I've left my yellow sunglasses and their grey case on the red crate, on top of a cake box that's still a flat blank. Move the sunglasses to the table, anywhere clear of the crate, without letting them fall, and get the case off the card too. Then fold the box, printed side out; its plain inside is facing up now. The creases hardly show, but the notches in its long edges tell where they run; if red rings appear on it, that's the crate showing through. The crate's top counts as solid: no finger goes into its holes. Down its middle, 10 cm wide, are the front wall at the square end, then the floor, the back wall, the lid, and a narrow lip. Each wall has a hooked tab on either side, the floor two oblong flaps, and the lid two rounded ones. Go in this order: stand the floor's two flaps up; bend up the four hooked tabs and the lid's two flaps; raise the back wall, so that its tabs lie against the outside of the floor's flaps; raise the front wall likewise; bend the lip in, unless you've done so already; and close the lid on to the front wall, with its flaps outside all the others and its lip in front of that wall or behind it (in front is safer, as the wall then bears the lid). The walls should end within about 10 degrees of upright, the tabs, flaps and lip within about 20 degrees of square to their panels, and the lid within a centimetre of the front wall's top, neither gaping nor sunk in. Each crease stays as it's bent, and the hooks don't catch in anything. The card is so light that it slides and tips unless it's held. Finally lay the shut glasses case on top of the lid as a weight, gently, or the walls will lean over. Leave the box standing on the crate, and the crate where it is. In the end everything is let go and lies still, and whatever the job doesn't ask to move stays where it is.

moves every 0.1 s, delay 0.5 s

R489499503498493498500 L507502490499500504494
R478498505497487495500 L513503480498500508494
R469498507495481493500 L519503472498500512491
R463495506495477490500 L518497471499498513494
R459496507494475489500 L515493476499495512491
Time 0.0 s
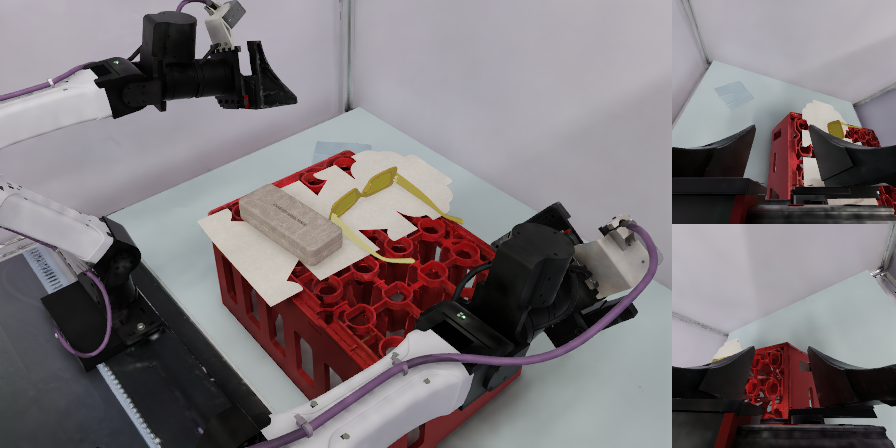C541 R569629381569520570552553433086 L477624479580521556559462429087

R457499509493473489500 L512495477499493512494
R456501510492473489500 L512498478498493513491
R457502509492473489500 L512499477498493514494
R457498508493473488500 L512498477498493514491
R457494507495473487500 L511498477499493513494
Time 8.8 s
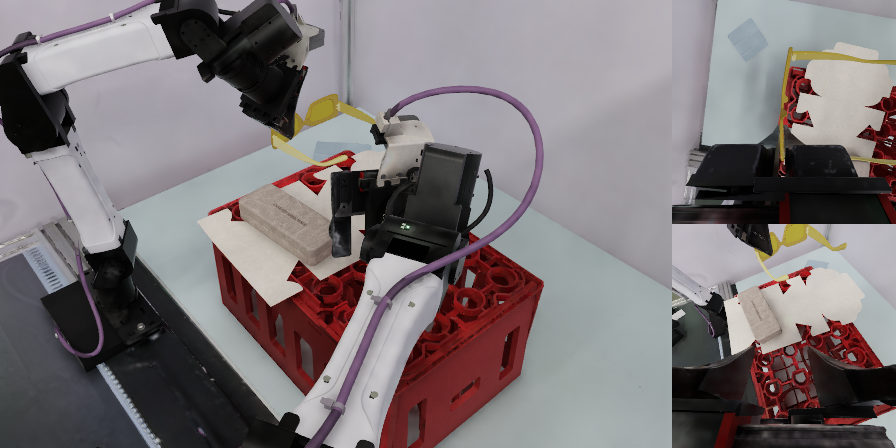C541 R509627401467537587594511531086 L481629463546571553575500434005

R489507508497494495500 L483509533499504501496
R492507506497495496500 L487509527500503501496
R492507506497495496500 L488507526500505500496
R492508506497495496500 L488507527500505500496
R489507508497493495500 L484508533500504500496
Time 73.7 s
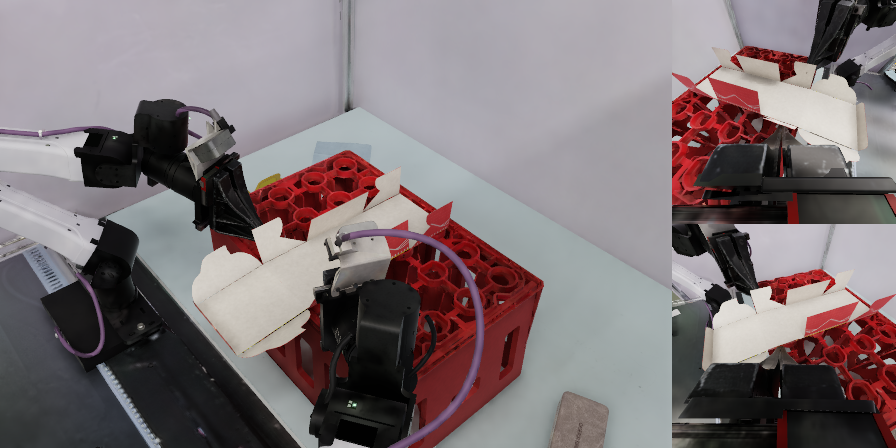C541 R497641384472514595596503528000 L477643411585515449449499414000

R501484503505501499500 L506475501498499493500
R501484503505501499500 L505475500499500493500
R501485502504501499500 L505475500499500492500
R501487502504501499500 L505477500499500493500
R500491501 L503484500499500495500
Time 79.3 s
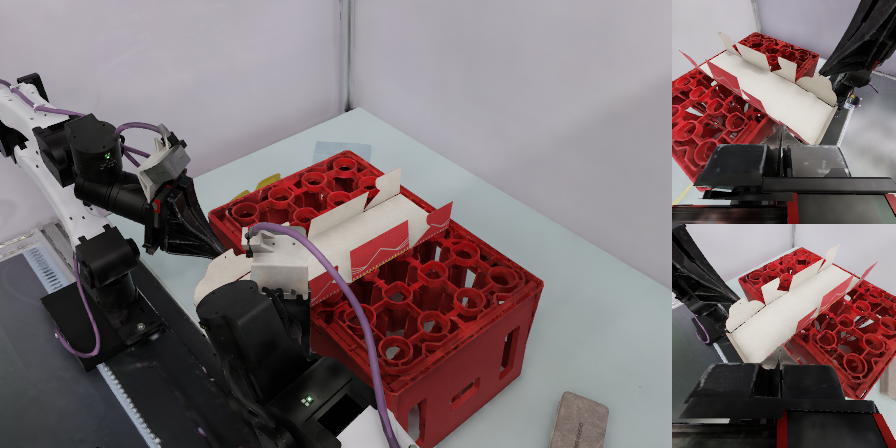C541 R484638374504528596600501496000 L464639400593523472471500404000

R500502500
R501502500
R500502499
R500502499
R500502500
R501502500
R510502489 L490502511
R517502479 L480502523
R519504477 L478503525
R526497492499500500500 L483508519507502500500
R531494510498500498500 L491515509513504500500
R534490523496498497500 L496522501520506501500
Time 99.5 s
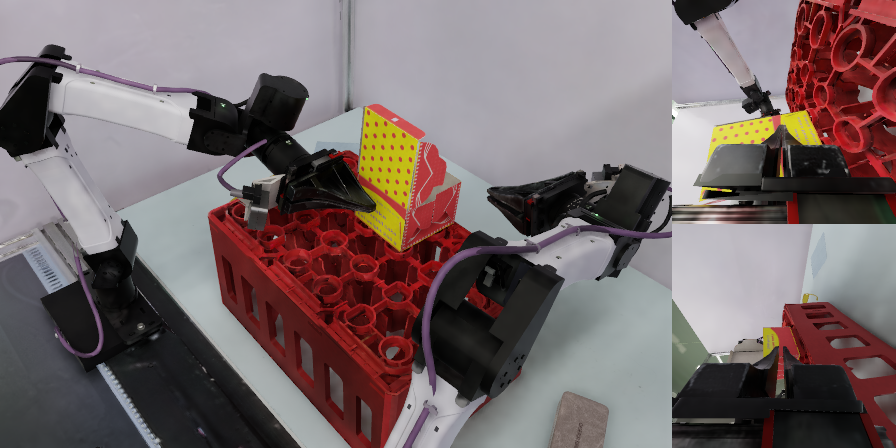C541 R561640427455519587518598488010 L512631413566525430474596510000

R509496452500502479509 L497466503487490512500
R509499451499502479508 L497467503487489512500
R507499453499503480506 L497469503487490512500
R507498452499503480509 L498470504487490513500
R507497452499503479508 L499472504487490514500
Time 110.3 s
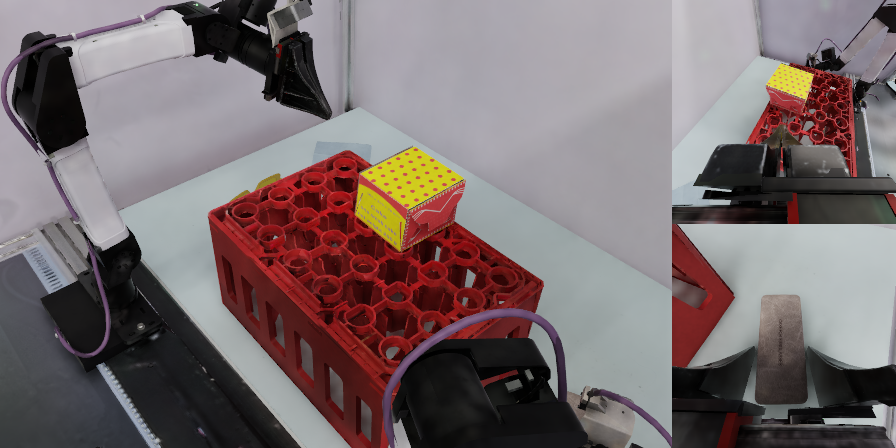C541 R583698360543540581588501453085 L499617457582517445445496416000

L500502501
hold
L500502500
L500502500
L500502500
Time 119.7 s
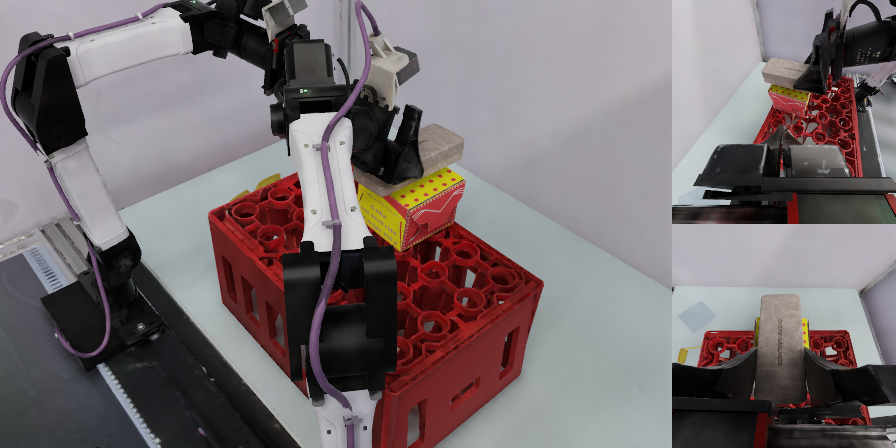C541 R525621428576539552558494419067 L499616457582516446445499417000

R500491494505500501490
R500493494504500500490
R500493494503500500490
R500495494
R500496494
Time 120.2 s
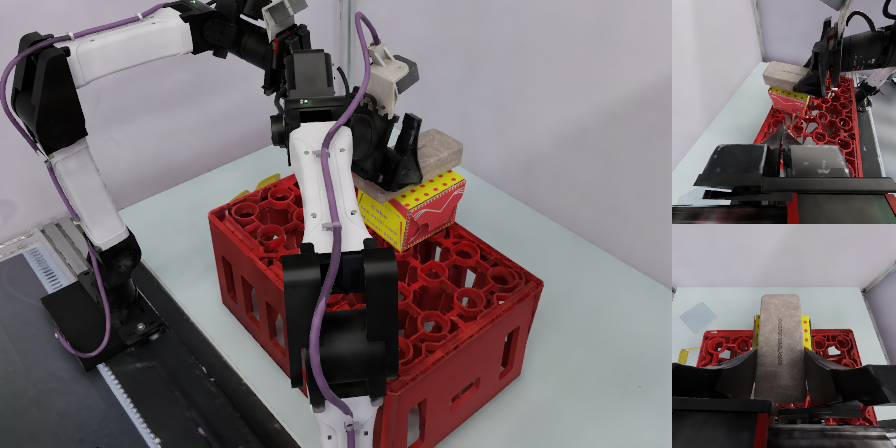C541 R525624428576539552558495419067 L499616457582516446445499417000

R500496494
R500495494
R500495494
R500495494
R500495494
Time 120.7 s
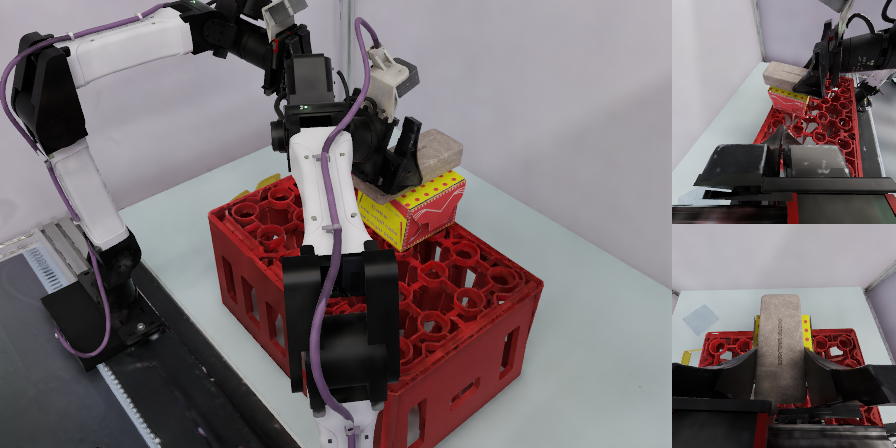C541 R525625428576537553558497418067 L499616457582516446445499417000

R500495495
R500496496
R500497498
hold
hold
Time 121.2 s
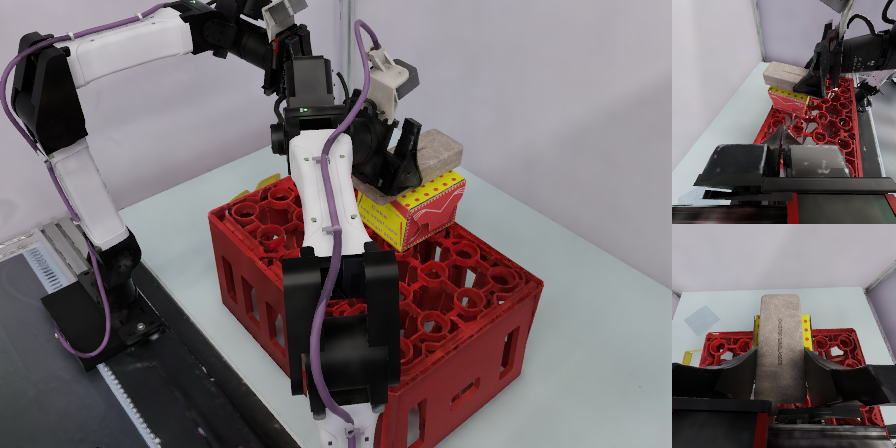C541 R525625428576537553558498418067 L499616457582516446445499417000

hold
hold
hold
R500500501500499500520
R500500501500499500520
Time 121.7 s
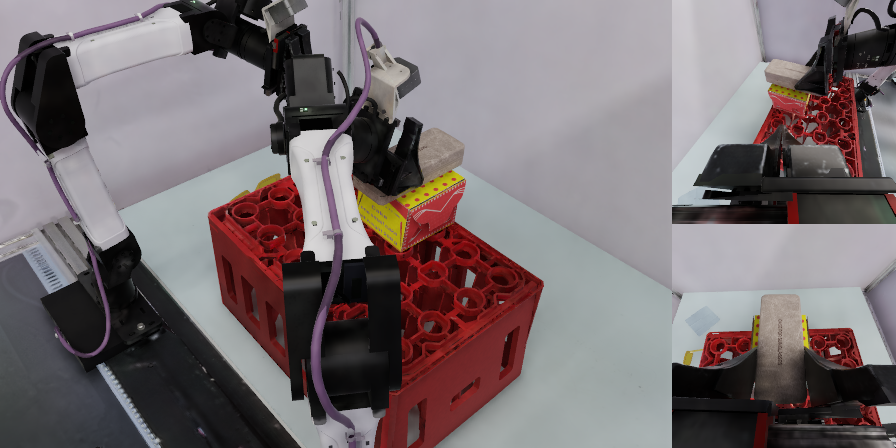C541 R525623427576537553558498418067 L499616457582516446445499417000

R500500501500499500519
hold
hold
hold
hold
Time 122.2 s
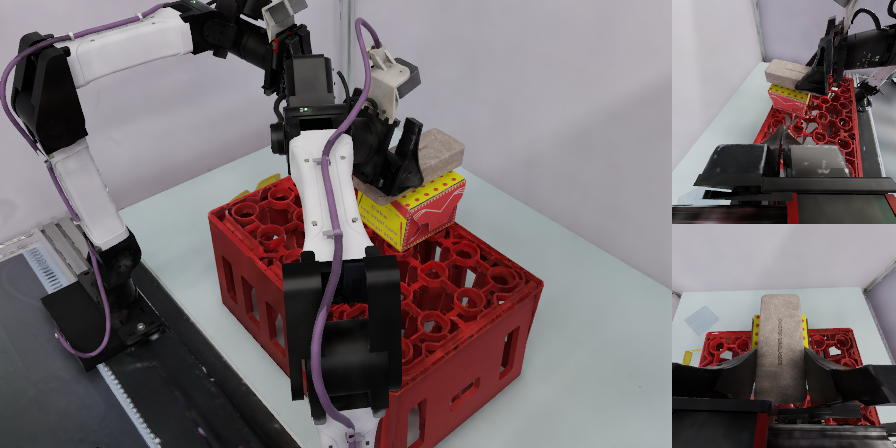C541 R525623427576537553558498418084 L499616457582516446445499417000

R499493508506500501500
R498484516513500502500
R498474512513500502500
R498467504510500502500
R497460493506500501500
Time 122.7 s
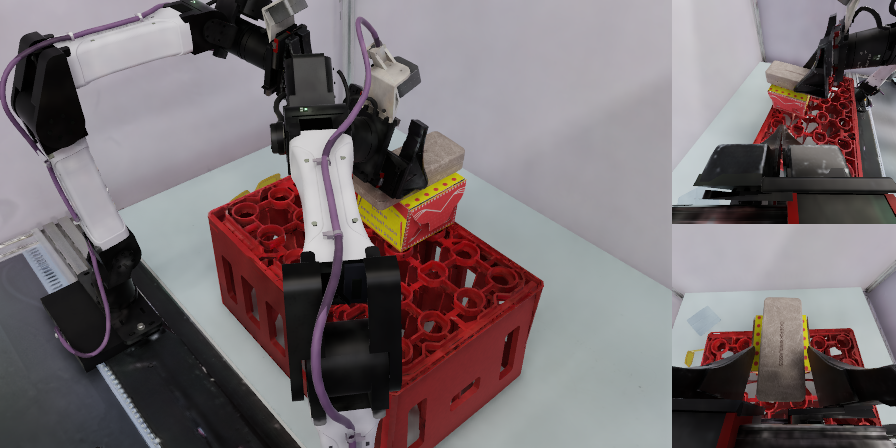C541 R525623427576537554558499419085 L499616457582516446445499417000

R495453486504500501500
R493456479
R492462474
R495480479496502500500
R499496486495503500500
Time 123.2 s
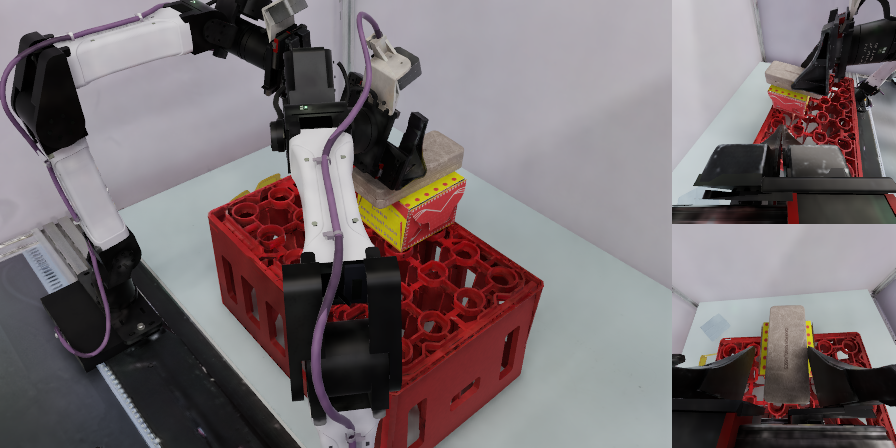C541 R525616430575532558559508419085 L499616457582516446445499417000

R501510493494504499500
R502513497495503499500
R501509500497503499500
R501508500497503499500
R501508500498503499500
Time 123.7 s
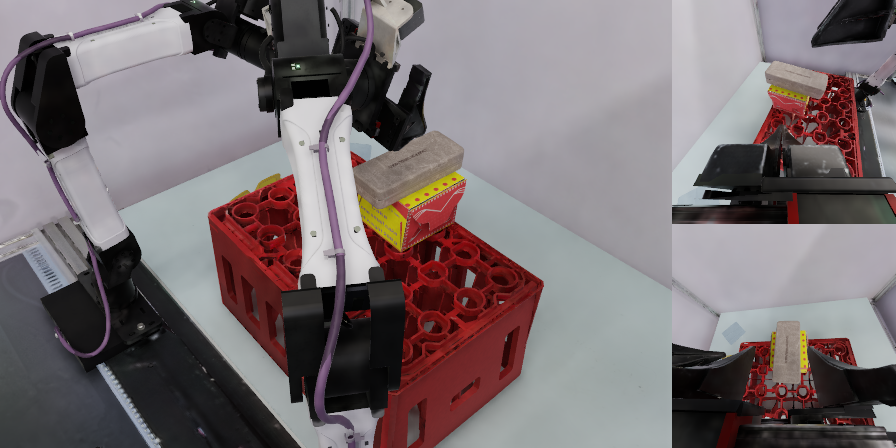C541 R522598423573529562561513422085 L499616457582516446445499417000

R501507501498502499500
R501506503
R500506504
R500506504
R500504502
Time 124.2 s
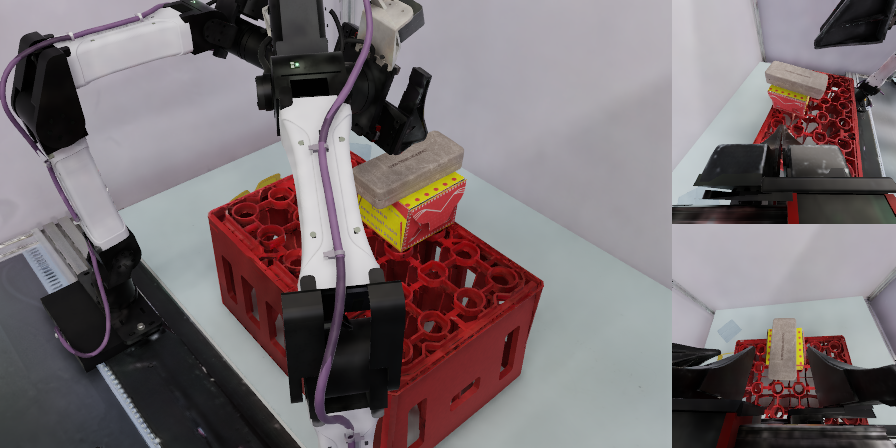C541 R522600422574531559559510420085 L499616457582516446445499417000

hold
hold
hold
hold
R500498499
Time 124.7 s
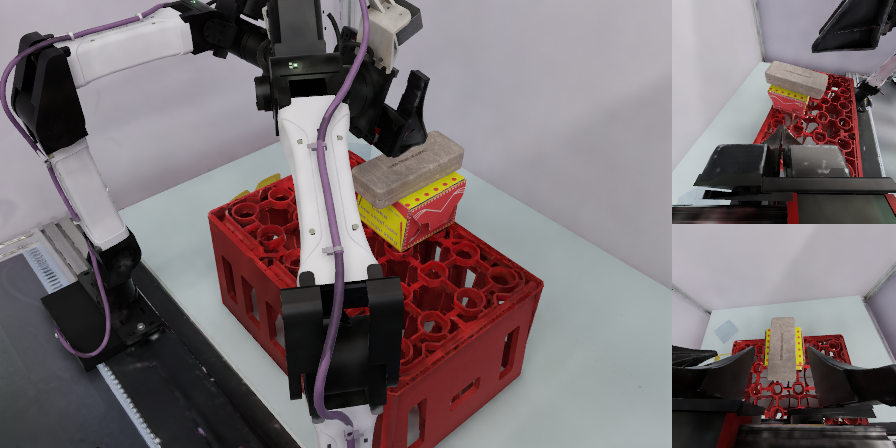C541 R522601423575531558558509419085 L499616457582516446445499417000

R500498499
R500498499
R500498500
R500497500
R500497499
R500497499 L500500500500500500540
R500497500 L500500500500500500540
R500497500 L500500500500500500540
R500497500 L500500500500500500540
R500497500 L500500500500500500540
R500497500 L500500500500500500531
R500497500 L500500500500500500509
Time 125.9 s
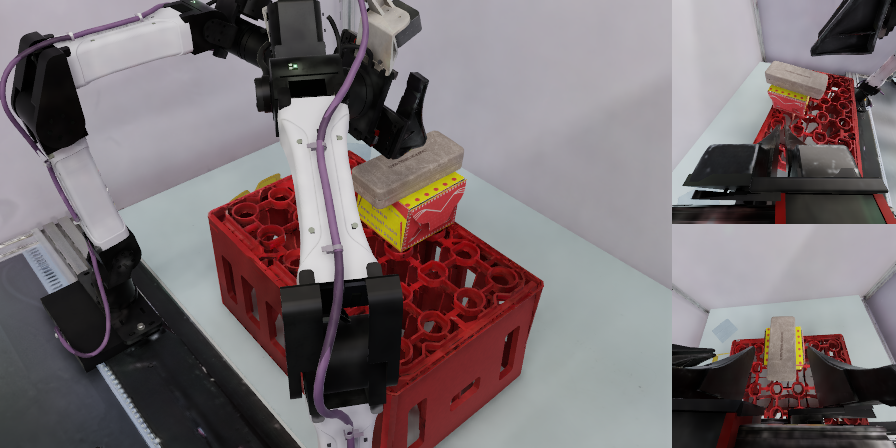C541 R522602423575531558558508419085 L499616457582516446445499417040

R500497500
R500497500
R500497500
R500498500
hold
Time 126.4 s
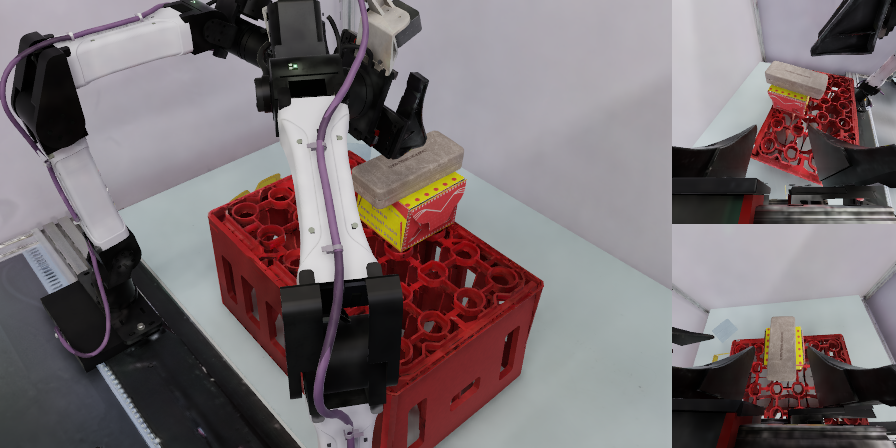C541 R522602423575531558558508419085 L499616457582516446445499417086

hold
hold
hold
hold
hold
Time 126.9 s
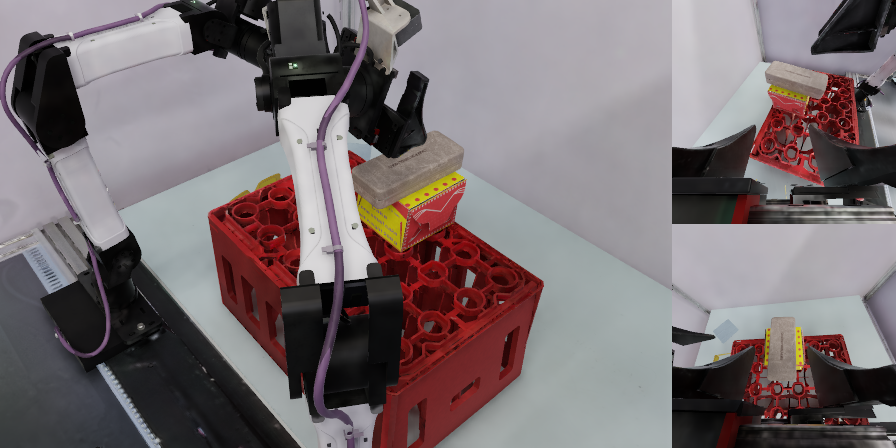C541 R522601423575531558558509419085 L499616457582516446445499417086

hold
hold
hold
hold
hold
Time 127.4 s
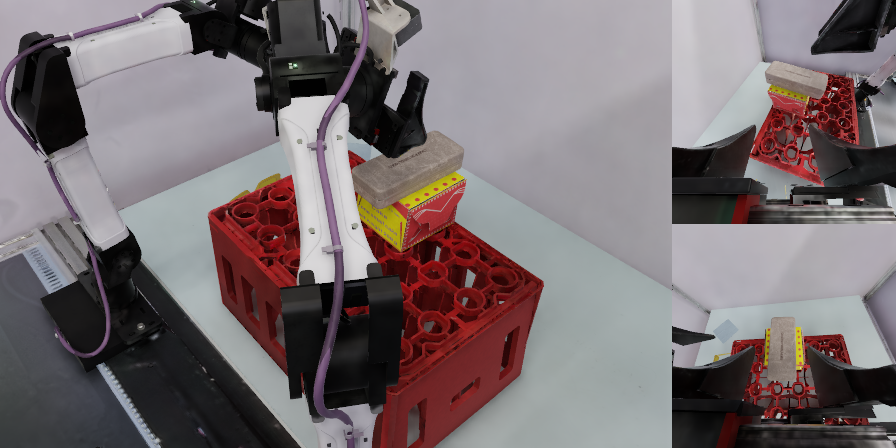C541 R522601423575531558558509419085 L499616457582516446445499417086

hold
hold
hold
hold
hold
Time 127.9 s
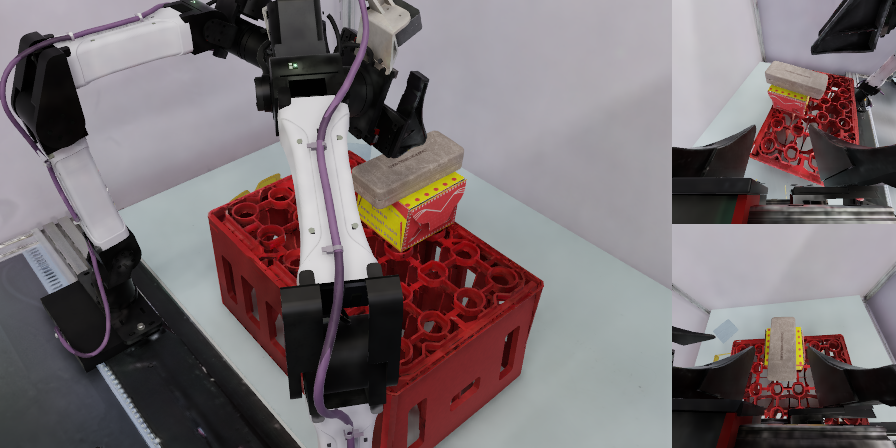C541 R522601423575531558559509419085 L499616457582516446445499417086

done
